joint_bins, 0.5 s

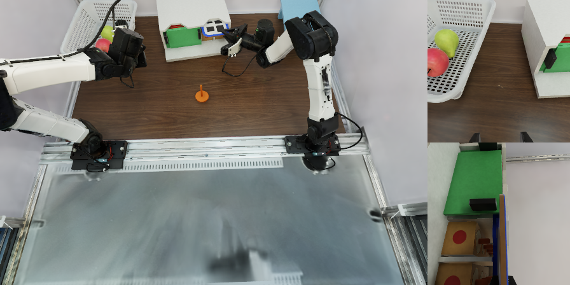R joints 23 133 67 64 -34 -88, 483 -88 109, 53 85 -4, 5 1 100, 5. L joints -44 73 44 -15 -43 -32, 317 255 171, 85 12 -51, 13 -99 -2, 30. Camera -291 -23 746, 39 -1 -92, -3 -100 0

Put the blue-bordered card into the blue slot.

126 134 142 119 126 127 0 128 128 128 128 128 128 87
